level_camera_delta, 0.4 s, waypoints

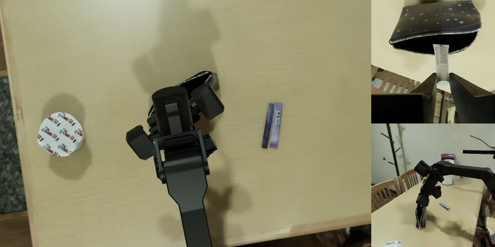R -35 1005 109, -12 86 49, -84 18 -51, 12. Camera 1213, -1 100 8, 100 1 0

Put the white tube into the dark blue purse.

R500571519492504483493
